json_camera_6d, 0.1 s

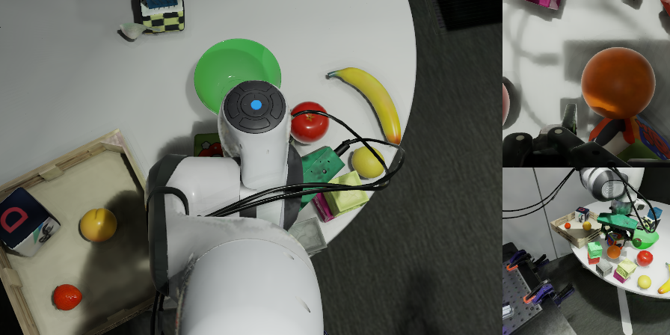R 6 23 1006, 1 26 96, -72 67 -18, 86. Camera 1070, 0 -27 -96
{"arm": {"position": [0.006, 0.023, 1.006], "rotation": [0.697, 0.690, -0.195, -0.717, 0.674, -0.179], "gripper": 0.086}}

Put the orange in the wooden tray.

{"arm": {"position": [0.012, 0.021, 1.008], "rotation": [0.696, 0.692, -0.194, -0.718, 0.673, -0.178], "gripper": 0.086}}
